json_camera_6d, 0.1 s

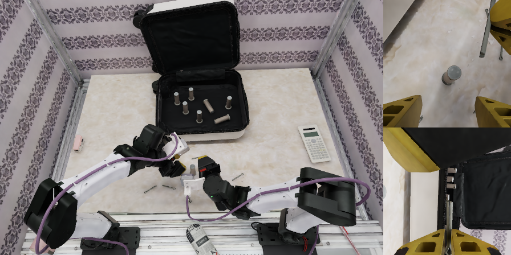R 34 111 916, -37 -62 69, -11 -71 -70, 3. L -42 125 944, 66 22 72, 43 68 -59, 45. Camera 977, -4 -54 -84
{"right": {"position": [0.034, 0.111, 0.916], "rotation": [-0.925, 0.329, -0.192, -0.109, -0.711, -0.695], "gripper": 0.003}, "left": {"position": [-0.042, 0.125, 0.944], "rotation": [0.619, -0.703, -0.350, 0.433, 0.677, -0.595], "gripper": 0.045}}

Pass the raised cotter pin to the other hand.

{"right": {"position": [0.030, 0.097, 0.905], "rotation": [-0.931, 0.324, -0.169, -0.072, -0.614, -0.786], "gripper": 0.000}, "left": {"position": [-0.042, 0.099, 0.911], "rotation": [0.464, -0.629, -0.624, 0.278, 0.772, -0.572], "gripper": 0.045}}
